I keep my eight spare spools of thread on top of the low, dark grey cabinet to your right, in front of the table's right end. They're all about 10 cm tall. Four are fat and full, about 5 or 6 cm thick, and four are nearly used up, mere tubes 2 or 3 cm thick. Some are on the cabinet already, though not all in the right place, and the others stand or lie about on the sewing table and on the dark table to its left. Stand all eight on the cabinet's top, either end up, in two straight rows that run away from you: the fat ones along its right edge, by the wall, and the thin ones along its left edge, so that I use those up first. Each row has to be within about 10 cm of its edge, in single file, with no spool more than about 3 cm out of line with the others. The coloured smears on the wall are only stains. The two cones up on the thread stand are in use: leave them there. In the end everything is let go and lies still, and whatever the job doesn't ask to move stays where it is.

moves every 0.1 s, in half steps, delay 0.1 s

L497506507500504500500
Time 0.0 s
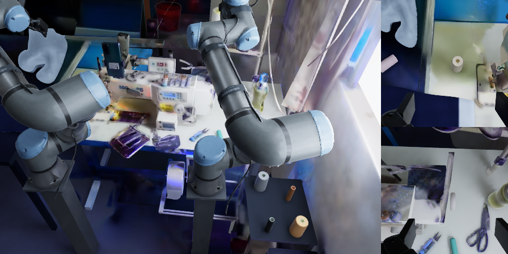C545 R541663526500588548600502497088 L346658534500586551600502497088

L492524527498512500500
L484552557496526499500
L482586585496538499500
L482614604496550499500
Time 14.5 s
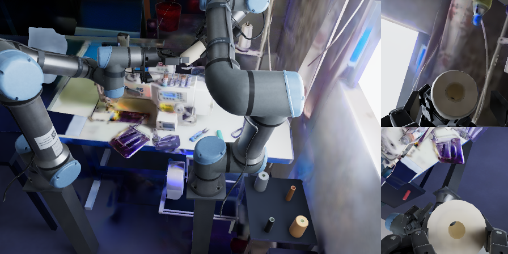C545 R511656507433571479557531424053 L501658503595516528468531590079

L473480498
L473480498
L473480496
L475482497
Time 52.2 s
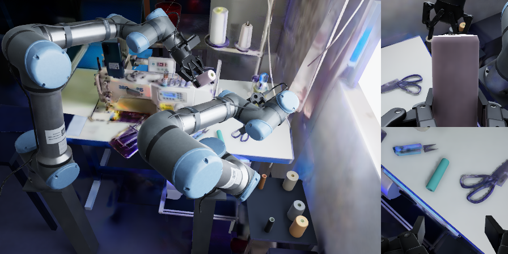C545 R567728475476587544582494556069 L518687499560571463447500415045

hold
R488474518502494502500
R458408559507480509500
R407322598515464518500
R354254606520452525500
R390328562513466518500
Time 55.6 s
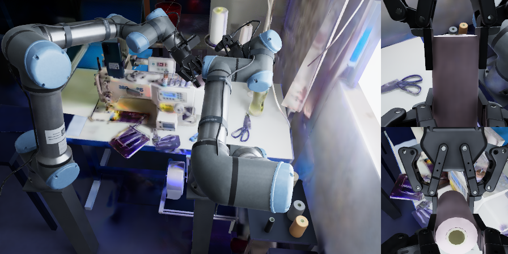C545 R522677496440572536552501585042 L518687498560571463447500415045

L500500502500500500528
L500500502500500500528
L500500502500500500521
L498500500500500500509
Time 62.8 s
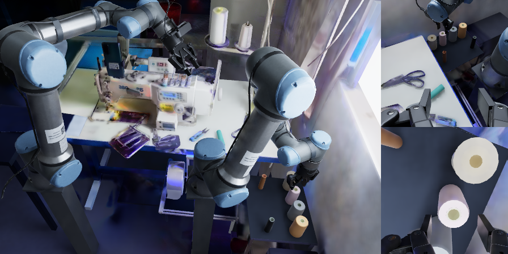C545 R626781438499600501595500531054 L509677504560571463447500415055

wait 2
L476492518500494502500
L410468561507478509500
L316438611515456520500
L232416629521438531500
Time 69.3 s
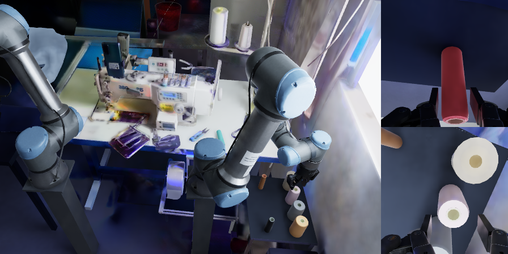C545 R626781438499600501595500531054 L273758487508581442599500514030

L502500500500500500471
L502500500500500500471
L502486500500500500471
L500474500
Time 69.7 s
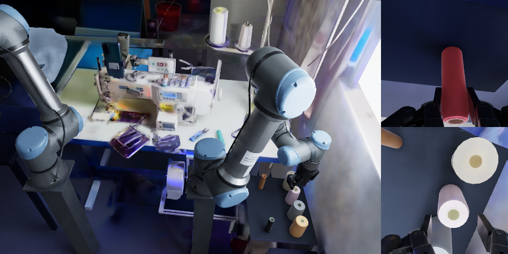C545 R626781438499600501595500531054 L273758487508581442599500514030

L500466500
L496468503
L498478502
L496488503
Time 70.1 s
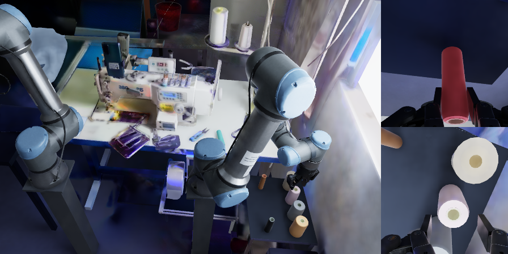C545 R626781438499600501595500531054 L273753487509581442599500514030

hold
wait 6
L504494516504502499490
L518476558514510502490
L542448621529520504490
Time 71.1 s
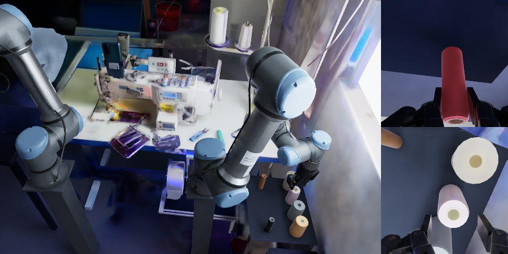C545 R626781438499600501595500531054 L274751490507582444599500513030

L577414683543532506490
L621380727557542502490
L679346747566554499490
L630392659546538497490
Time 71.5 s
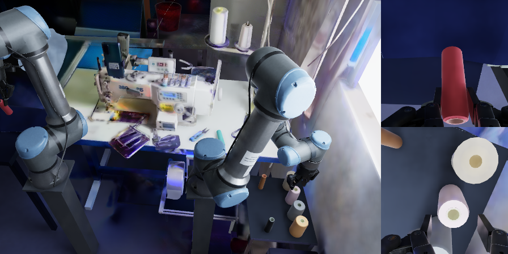C545 R626781438499600501595500531054 L294731528496596474599501488030

L669372650548544495490
L727336647557554490490
L706352628549548491490
L722344583549550487490
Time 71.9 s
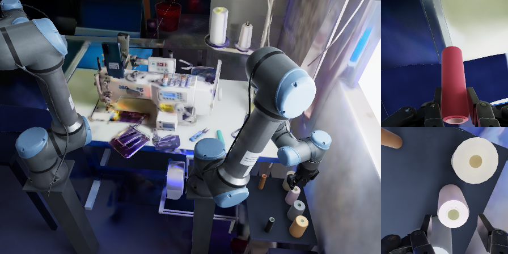C545 R626781438499600501595500531054 L331704555498600509591506459030

L764320551552560482490
L736336541546554485490
L722344499540550484490
L725340464540552482490
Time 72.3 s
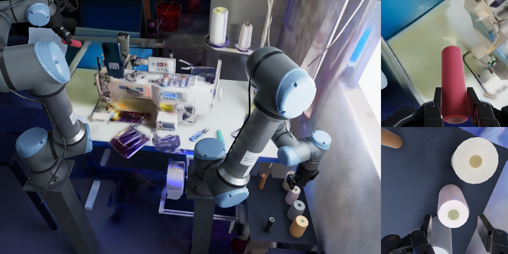C545 R626781438499600501595500531054 L367679562512594532576512437030

L699358463536546485490
L656386447528538486490
L625406444523532489490
L629404439523534489490
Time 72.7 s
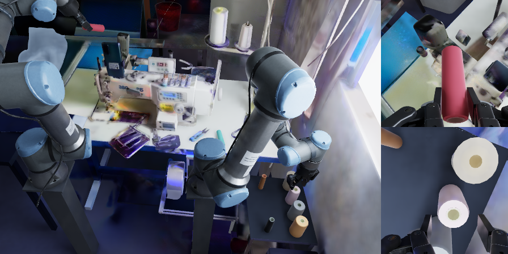C545 R626781438499600501595500531054 L404652553533582546556522420030

L554460470509514495490
L513492494
hold
hold
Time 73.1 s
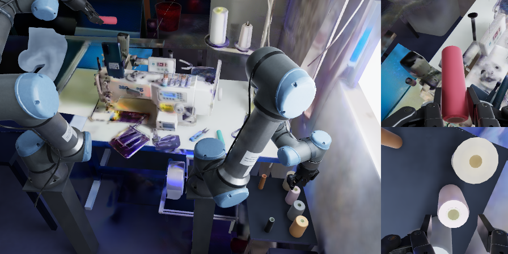C545 R626781438499600501595500531054 L411647549538580547552524418030

hold
L522506501500508498490
L585514498501532494490
L670526488504564485490
L747536463507590477490
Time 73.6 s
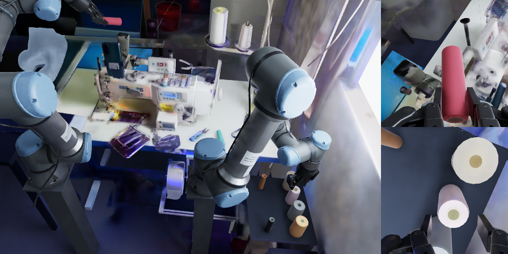C545 R626781438499600501595500531054 L424649548549578540537523410030

L792538424510606468490
L695526438505570479490
L695524409505570475490
L701522378506574469490
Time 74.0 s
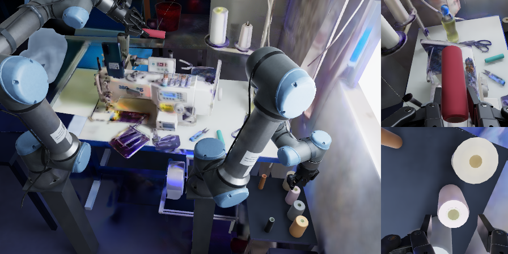C545 R626781438499600501595500531054 L464654537573567512493525403030

L676522390504566473490
L638518391503554475490
L616516396501546478490
L616516392503546475490
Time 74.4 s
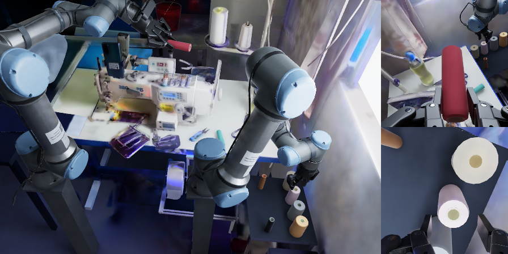C545 R626781438499600501595500531054 L499658512583550476456532416030

L549506450501520490490
L510502488
hold
hold
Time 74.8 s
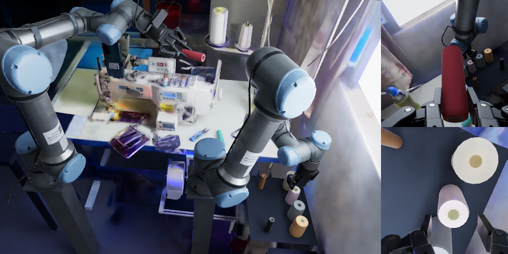C545 R626781438499600501595500531054 L503659508583548472453534419030

hold
R500492514502498500500
R500466557508494499500
R497424620518488499500
R483378680531482502500
R451338721539478506500
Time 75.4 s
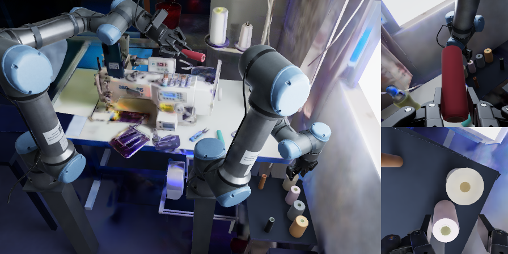C545 R623766461498599514592497538054 L503659508583548472453534419030

R405300742544472512500
R426360658529480508500
R390340651530476512500
R337308649535472519500
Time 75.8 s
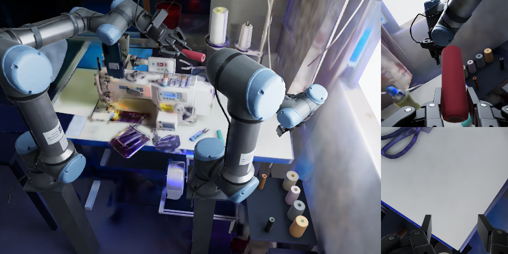C545 R611742488490595530588494548054 L503659508583548472453534419030

R355328630531474518500
R329324593529474522500
R293304562528468526500
R316322553525472523500
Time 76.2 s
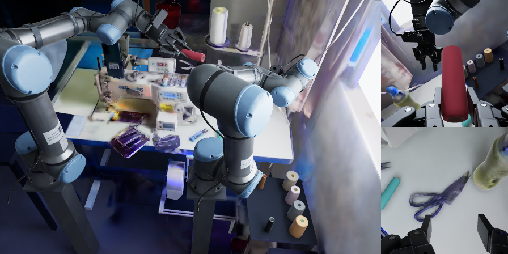C545 R576705510469583545578495563054 L503659508583548472453534419030

R319340508522470523500
R309336475520468527500
R329352474518472524500
R358378452513476522500
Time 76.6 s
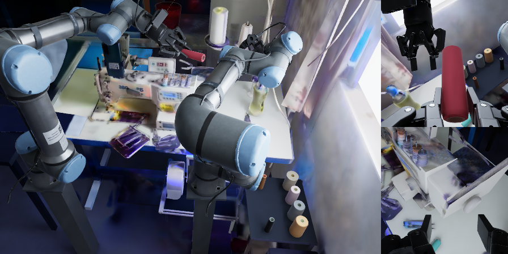C545 R542676509447570547565497576054 L503659508583548472453534419030

R372390436509476521500
R355374418514470524500
R415424441506482515500
R464466473503492508500
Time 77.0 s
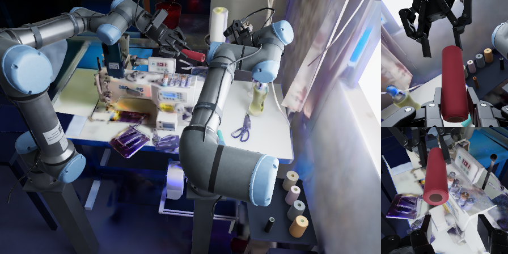C545 R521658497432560542553500585054 L503659508583548472453534419030

R491490493
hold
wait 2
R494500503
R482504513500498498500
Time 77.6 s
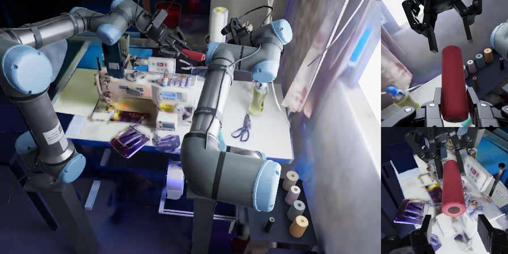C545 R520657497432560542553500585054 L503659508583548472453534419030

R465510523
R454512529
R451508527
R464504519
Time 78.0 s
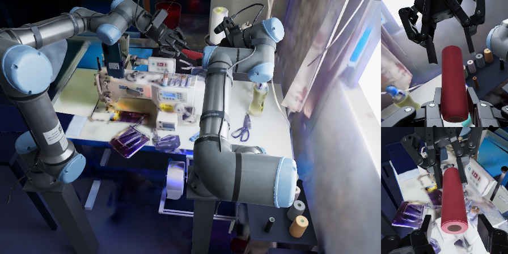C545 R513659501432560542552500585054 L503659508583548472453534419030

R481502509
R496502503
hold
hold
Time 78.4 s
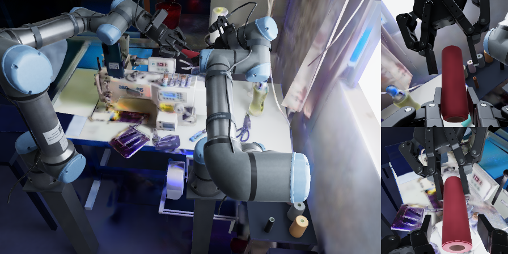C545 R511659502432560541552500585054 L503659508583548472453534419030

hold
R500502500500500500460
R500502500500500500460
R500500500500500500460
R500498500500500500463
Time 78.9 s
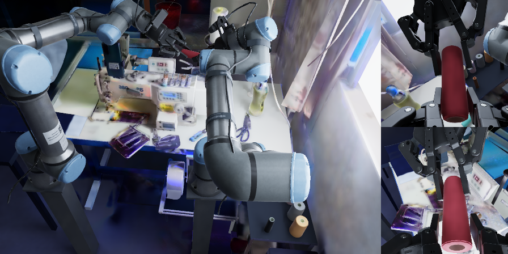C545 R511659503432560542552500585030 L503659508583548472453534419030

R500498500500500500471
R500498500500500500471
R500498500500500500471
hold
L500500500500500500525
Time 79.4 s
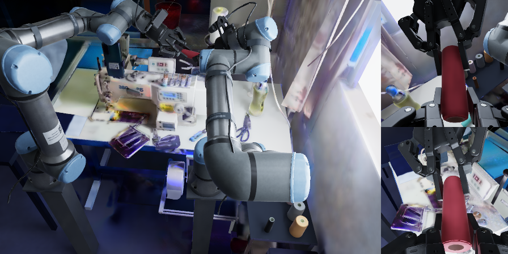C545 R511659503432561541552500585030 L503659508583548472453534419030

L500500500500500500525
L500500500500500500525
L498500502500500500517
L498500502
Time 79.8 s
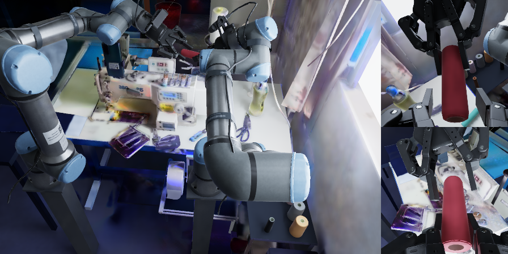C545 R511659503432560541552500585030 L503659508583548472453534419055

L498498500
L490492503
L480484505
L473478508
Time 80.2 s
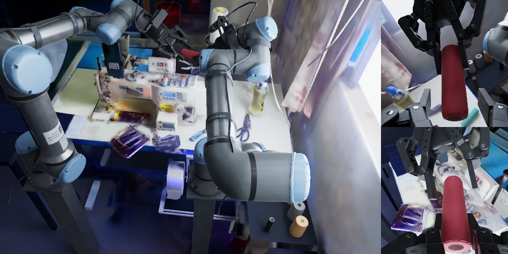C545 R511659503432561541552500585030 L501658509583548472452533419055

L473478506
L473478508
L475478506
L475478506
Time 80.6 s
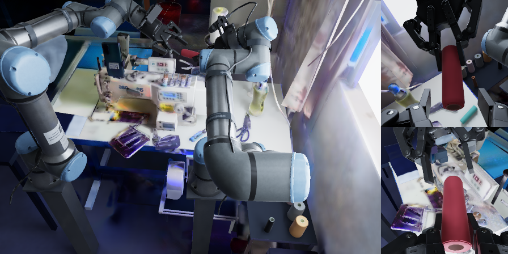C545 R511659503432561541552500585030 L497654510583548472452533419055

L475480506
L482486505
L492492501
hold
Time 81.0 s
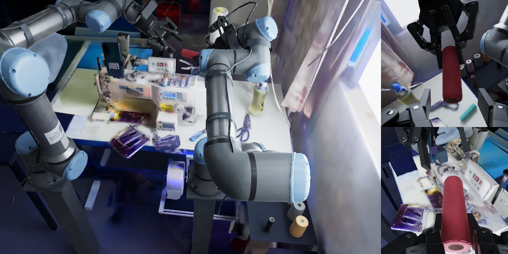C545 R511659503432561541552500585030 L494652511583548472452533419055

hold
hold
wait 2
R514514510496506499490
R551552533483524494490
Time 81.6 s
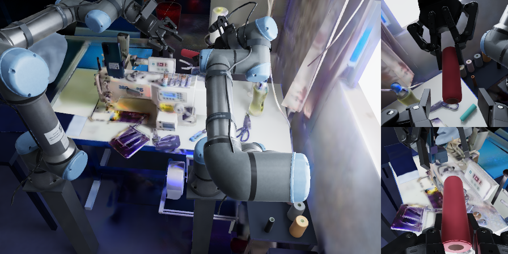C545 R511659503432561542553500585030 L494652511583548472453534419055

R610606561464546489490
R673664568443568484490
R729708544429584482490
R660646514452558489490
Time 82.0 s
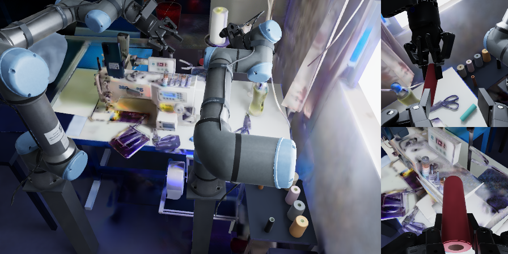C545 R539684514455579542581516557030 L494652511583548472453534419055

R676658475448564489490
R700680427438574489490
R676662430442566490490
R656650391444560492490
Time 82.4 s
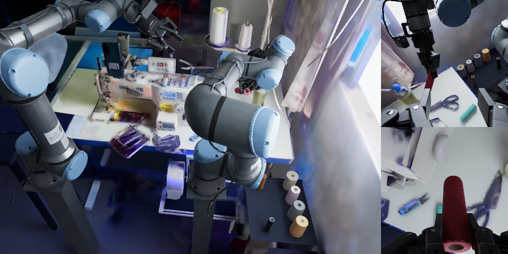C545 R573715504477594525597522509030 L494652511583548472453534419055

R650654349439564495490
R630636364447556495490
R593610357451548499490
R572600350453544499490
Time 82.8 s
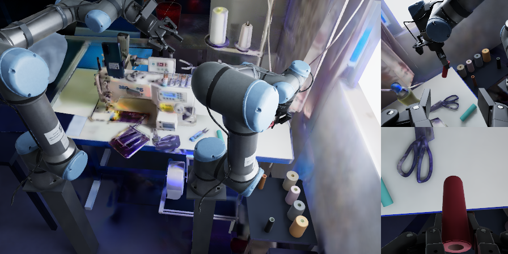C545 R594735484484599502595516474030 L494652511583548472453534419055

R577612319447550499490
R538568381468530501490
R513528448486512500490
R500508486
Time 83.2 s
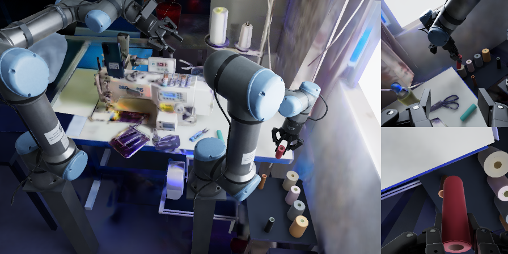C545 R604750459482597482586506450030 L494652511583548472453534419055

R497502496
R497502496
R498502498
hold
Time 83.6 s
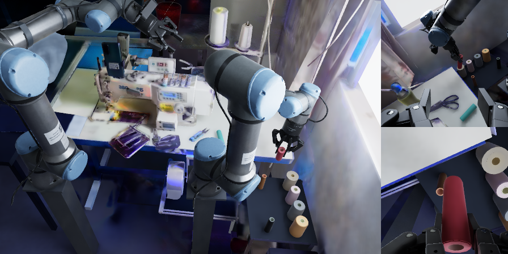C545 R604750459483597481586506450030 L494652511583548472453534419055

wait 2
R500522484496504503490
R500576441487510506490
R491642384475518510490
R466684335466524515490
